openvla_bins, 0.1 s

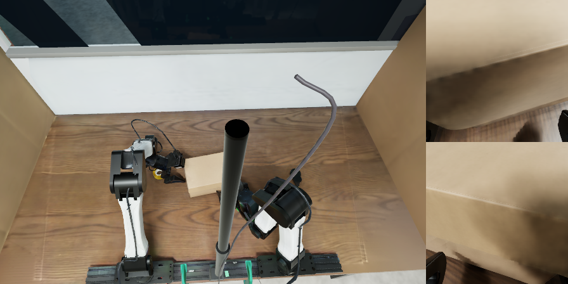R 60 194 1039, -45 -41 79, 87 -40 29, 87. L -127 130 1089, 80 37 47, -7 84 -54, 88. Camera 1008, 1 -56 -83

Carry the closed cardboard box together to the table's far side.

124 127 128 128 125 127 240 133 130 126 126 132 127 241
